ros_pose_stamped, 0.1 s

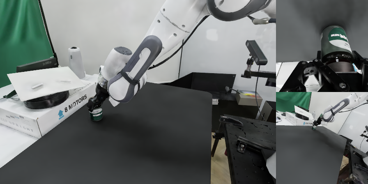R 774 -100 73, 50 -7 -87, 14 99 0, 64. Camera 351 478 508, 29 -84 -46, -94 -33 0
pose: {position: {x: 0.7737, y: -0.0996, z: 0.0728}, orientation: {x: 0.066, y: 0.963, z: -0.018, w: 0.259}}
gripper: {position: 0.0643}

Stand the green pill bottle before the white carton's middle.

pose: {position: {x: 0.7732, y: -0.0995, z: 0.0699}, orientation: {x: 0.065, y: 0.964, z: -0.018, w: 0.258}}
gripper: {position: 0.0305}
